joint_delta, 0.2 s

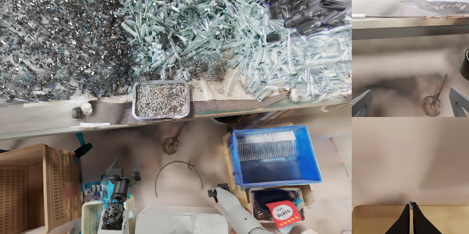R joints -14 -22 74 39 35 -31 30, 294 -297 34, 6 -37 -93, 99 17 0, 4. L joints -32 3 2 -125 5 26 0, 435 244 555, 92 0 -40, 2 -100 3, 89. Camera 398 8 1378, 28 4 -96, 4 -100 -3

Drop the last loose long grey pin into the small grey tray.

R498500505502505498503496 L502499498499499502498500
